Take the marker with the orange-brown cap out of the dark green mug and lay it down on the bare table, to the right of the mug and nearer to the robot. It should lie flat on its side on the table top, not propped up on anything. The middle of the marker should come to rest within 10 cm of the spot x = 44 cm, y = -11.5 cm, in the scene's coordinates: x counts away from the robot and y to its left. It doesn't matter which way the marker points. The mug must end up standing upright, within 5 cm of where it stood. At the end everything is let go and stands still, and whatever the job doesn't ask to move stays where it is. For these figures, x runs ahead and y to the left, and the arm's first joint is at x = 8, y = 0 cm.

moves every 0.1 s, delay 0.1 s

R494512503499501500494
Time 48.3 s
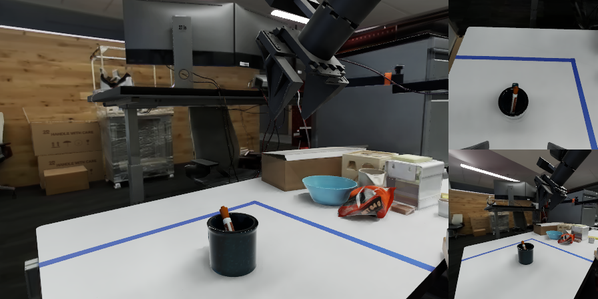C508 R529502361457566561582501557074

R487524506499503500494
R482537509498504499484
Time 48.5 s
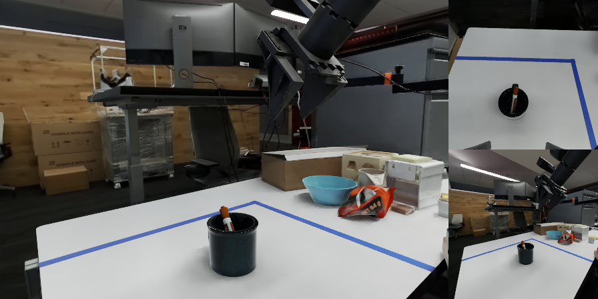C508 R528502362456564563582501557066

R479551510495506498487
R480558512494507497493
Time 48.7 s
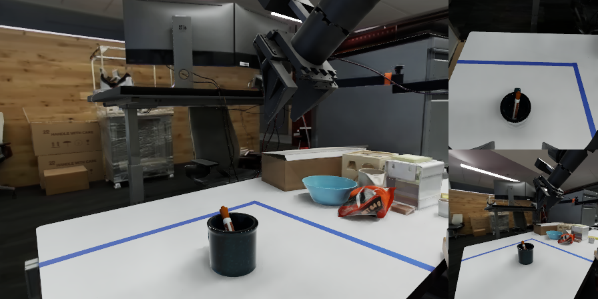C508 R524507362456565562582501557047

R487545510495507497506
R487541511496507498482
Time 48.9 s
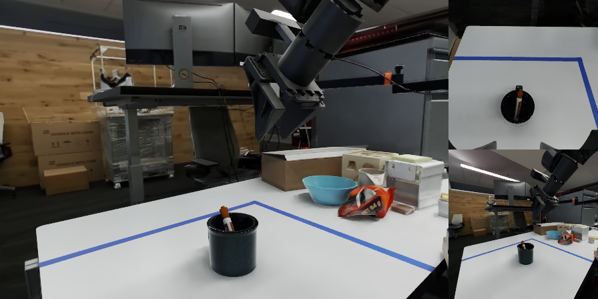C508 R522514364458567561583502555053

R485541513497507499484
R482550514496508498494
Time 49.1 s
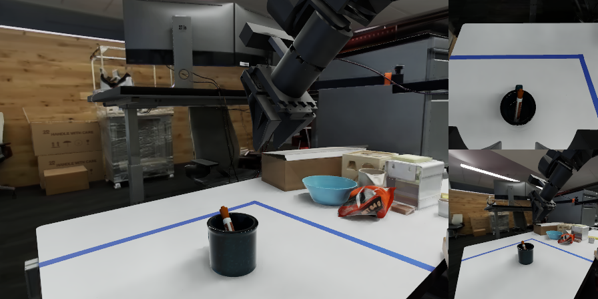C508 R519516366459566563585502553031

R488548509495506497506
R489548509495507497489
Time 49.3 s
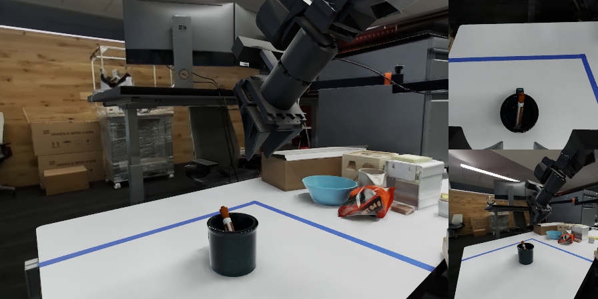C508 R516523367461568562586502552037

R490544511497507498491
R488545512497507498500
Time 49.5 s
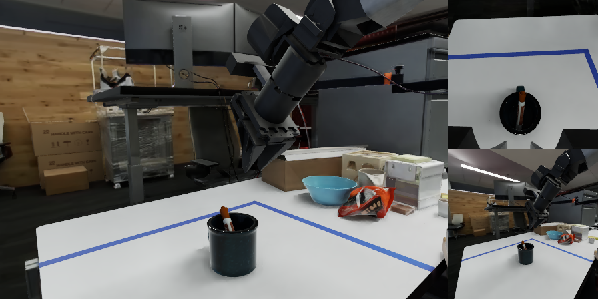C508 R514526370462568563587503550025

R490547509496506497500
R495538504496505497500
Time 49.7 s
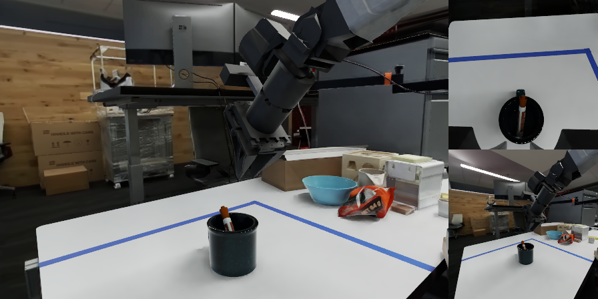C508 R512531372463569563588503548029

R498533504497504497500
R499530503497504497500
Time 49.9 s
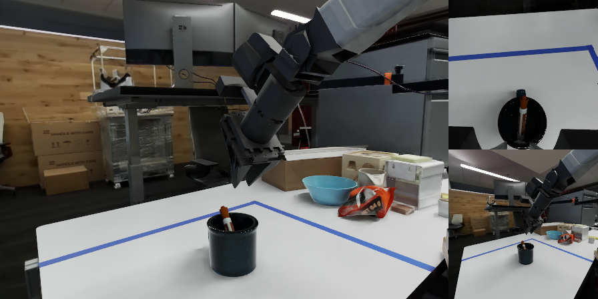C508 R511534373464569563588503547028

R499531503496504497500
R501532502495504496500
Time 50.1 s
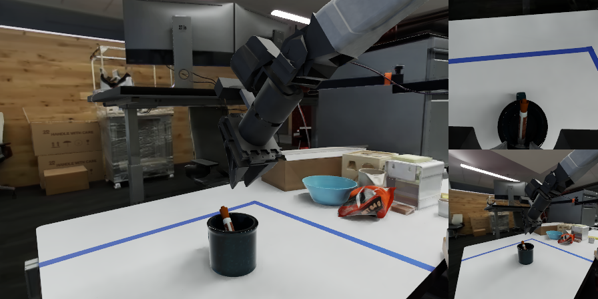C508 R510535374464568564589503546028

R501530501496504496500
R501526502496503497500
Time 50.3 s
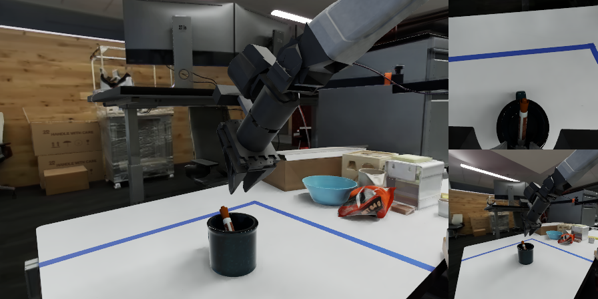C508 R509538374465569563589503546028

R500525503497503497500
R500524503497503497500
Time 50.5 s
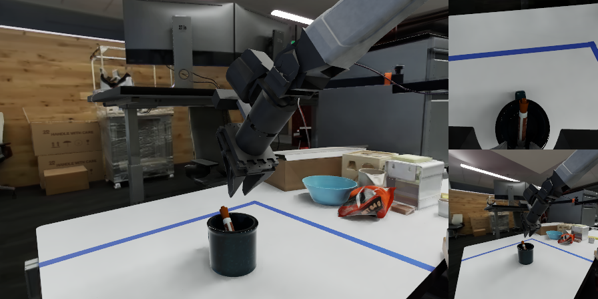C508 R509539375466570563589503545028

R501522502497503497500
R502519501497503497500
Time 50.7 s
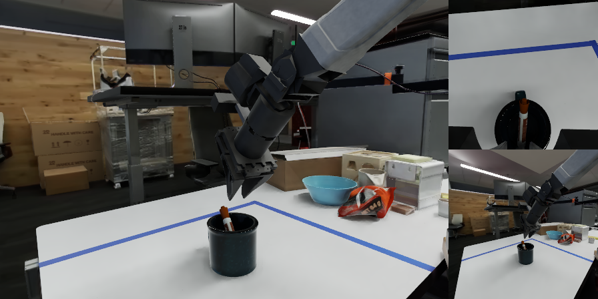C508 R509541375466570563589503545028

R502516500498503498500
R502515500498503498500
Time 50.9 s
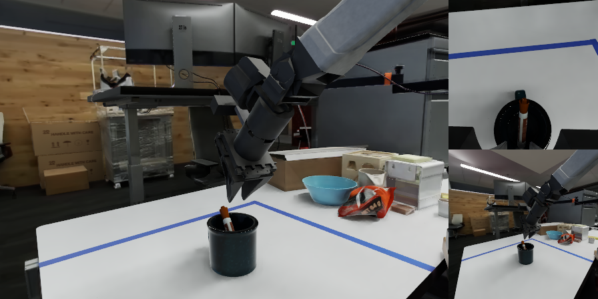C508 R509541375466570563589503545028

R502515500497503498500
R503516499497502497500
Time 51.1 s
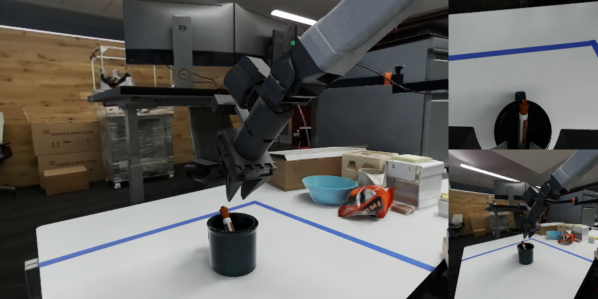C508 R508541376466570563590503544028

R503514498497502497500
R503509498
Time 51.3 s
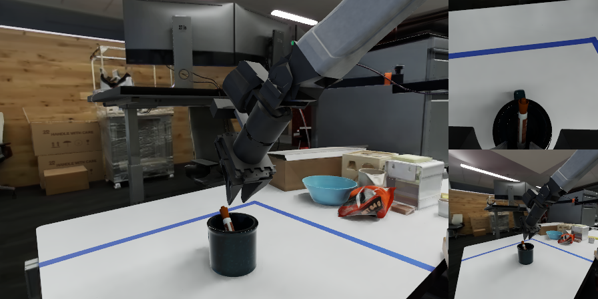C508 R509544375468571562590503543028

R502504499
R501502498
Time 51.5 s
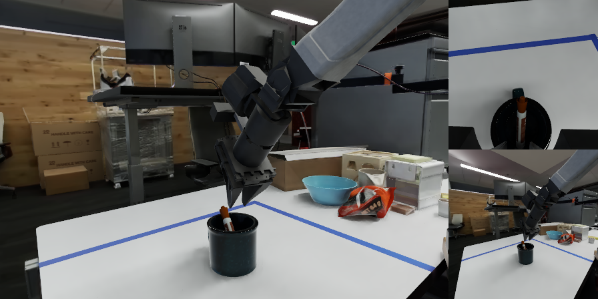C508 R509544376469572563591503542028

R501502498
R501502498
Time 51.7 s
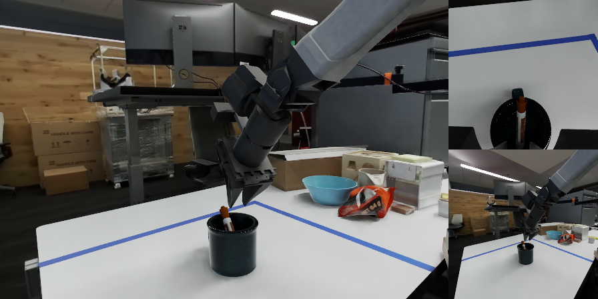C508 R509544375469572562591502542028

R501502498
R501502498
R501502498
R501502498
R501502499
R501502499
R501502499
R501501499
hold
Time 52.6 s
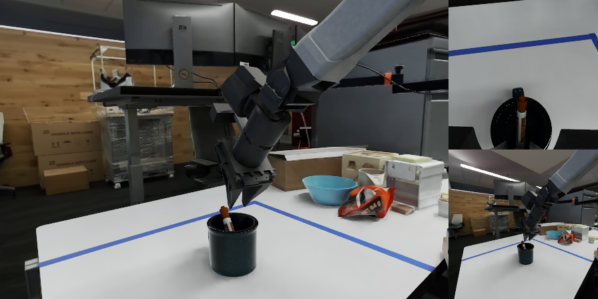C508 R509544375469572562591502542028

hold
hold
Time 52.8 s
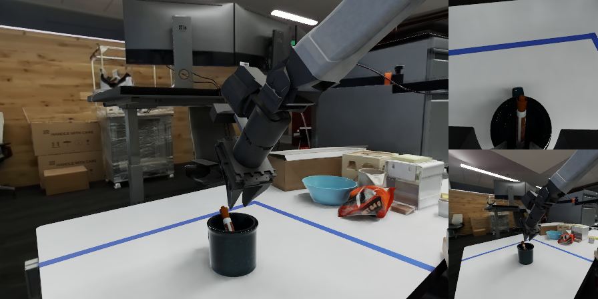C508 R509545375469572562591502542028

hold
R498506505499500499500
R495513510
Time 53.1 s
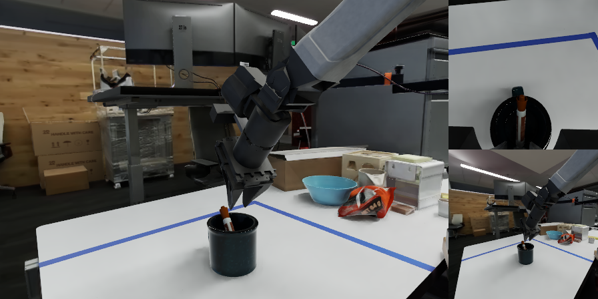C508 R509545375470572562591502542028

R492522518498501498500
R488525525498501498500
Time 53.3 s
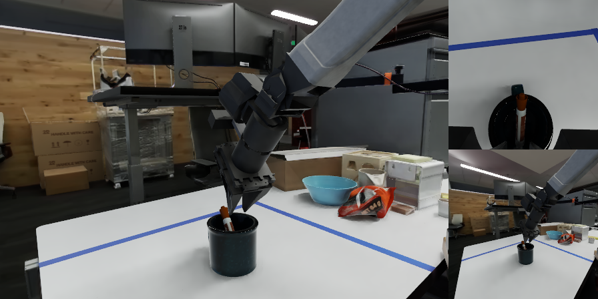C508 R509550375472575559591500542028

R486522528499501499500
R487519529500502500500
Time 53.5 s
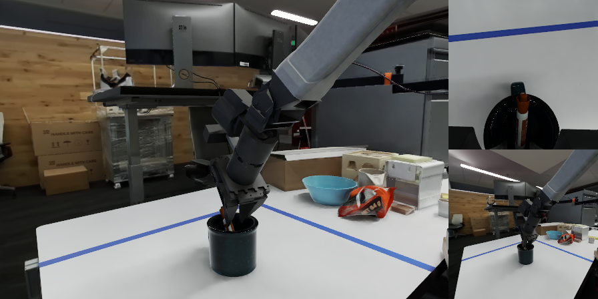C508 R507556378474578557591499542028

R491512525
R492508522502501501500
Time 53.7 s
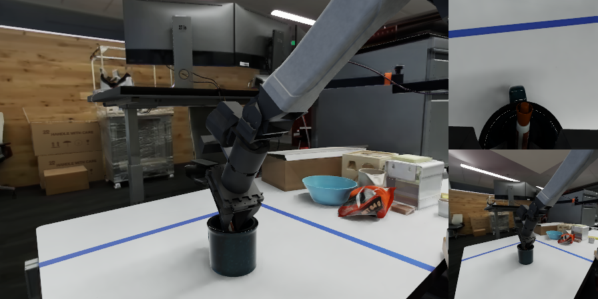C508 R506561381476580556591498541028

R494500518502501502500
R494495516503501503500
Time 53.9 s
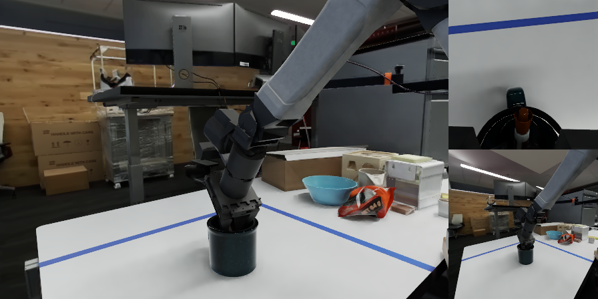C508 R505563382477580555591498541028

R496493512503501503500
R497494510503501503500
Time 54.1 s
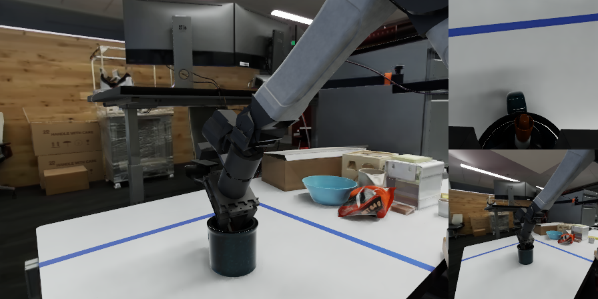C508 R505562382477580556591498541028

R497493510503500503500
R497493510503501503500
R497493510503500503485
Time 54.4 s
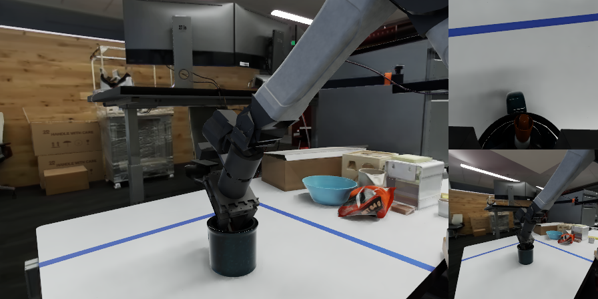C508 R505562383477580556591498540028

R497493508503500502485
R497494505502500502482
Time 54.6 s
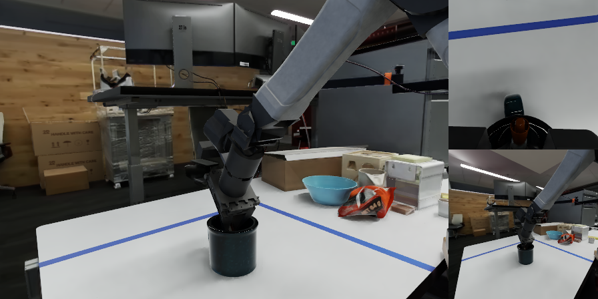C508 R505562384477579557592498540015

R497495502501499502485
R497487503501499501486
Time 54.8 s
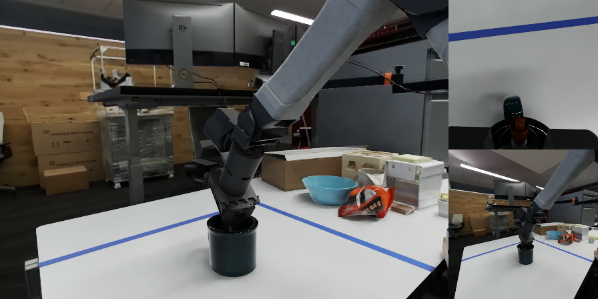C508 R505562384477579557592499540014

R496479504501499501486
R496463505501499501486
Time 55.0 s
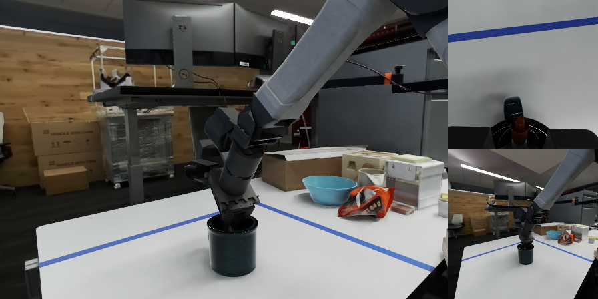C508 R504560385476578558592499540014

R499452503
R502440500
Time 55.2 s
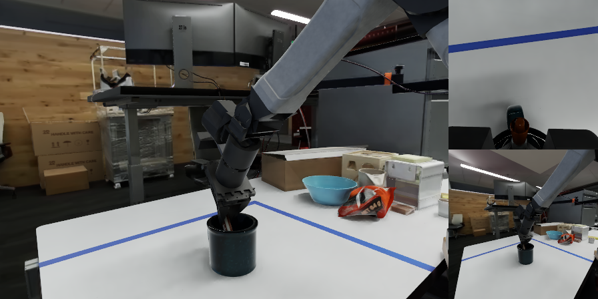C508 R502555388475577558592499540014

R503430498
R505429495
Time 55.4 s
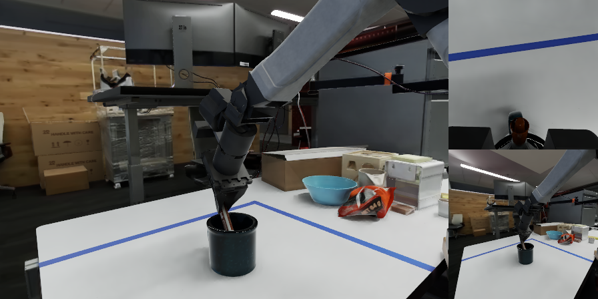C508 R501547390475577559592500539014

R507436492
R511460488497499497490
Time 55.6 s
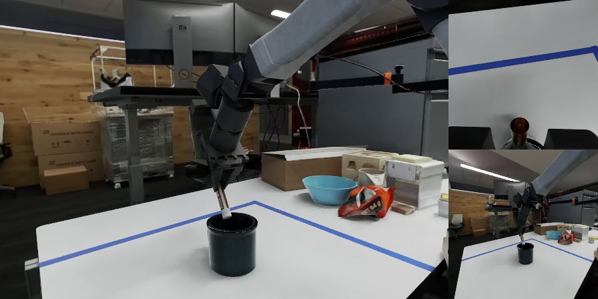C508 R499536392473575561592501539014

R513481484495499496490
R514494483495499496490
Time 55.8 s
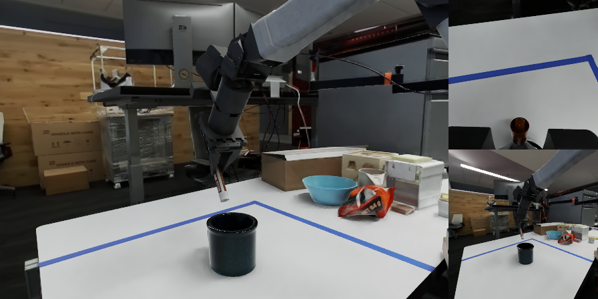C508 R499532392474575561592501539014

R512495485496499496490
R509492488497499498490
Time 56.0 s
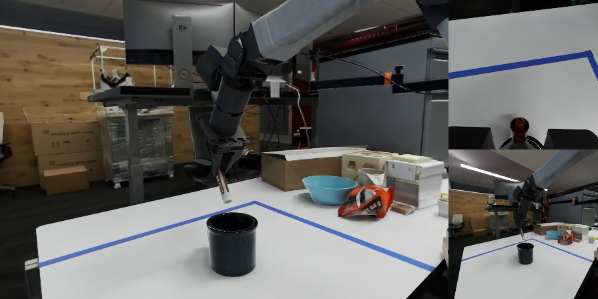C508 R500533391475577559592500539014

R508491490
R506490491
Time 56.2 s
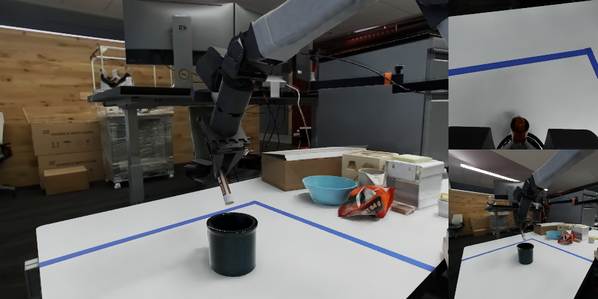C508 R502534390477578558592499539014

R504489495
R502492497
